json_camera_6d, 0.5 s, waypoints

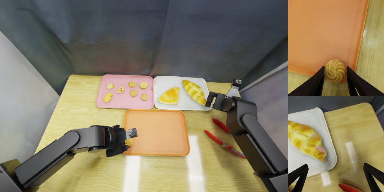R 349 28 591, 17 -7 98, 95 28 -14, 99. L -71 193 536, 48 35 80, 20 85 -49, 39. Base. Camera 615, 2 -50 -86
{"right": {"position": [0.349, 0.028, 0.591], "rotation": [0.267, -0.957, -0.113, 0.949, 0.282, -0.144], "gripper": 0.099}, "left": {"position": [-0.071, 0.193, 0.536], "rotation": [0.855, -0.398, -0.334, 0.201, 0.846, -0.494], "gripper": 0.039}, "base": [0.000, 0.000, 0.000]}

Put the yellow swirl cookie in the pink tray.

{"right": {"position": [0.349, 0.028, 0.591], "rotation": [0.268, -0.957, -0.112, 0.948, 0.282, -0.145], "gripper": 0.100}, "left": {"position": [-0.111, 0.060, 0.600], "rotation": [0.621, -0.773, -0.132, 0.703, 0.623, -0.343], "gripper": 0.034}, "base": [0.000, 0.000, 0.001]}
